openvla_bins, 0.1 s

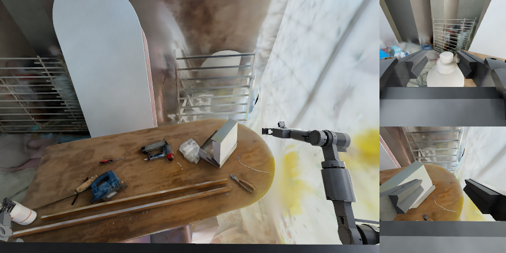R 459 21 930, 2 -6 100, 100 -1 -2, 74. L -982 402 842, -67 -33 66, 72 -50 48, 55. Base. Camera 1101, 0 -70 -72

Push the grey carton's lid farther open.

126 130 127 127 128 128 255 130 125 122 127 128 128 194 128 128 128
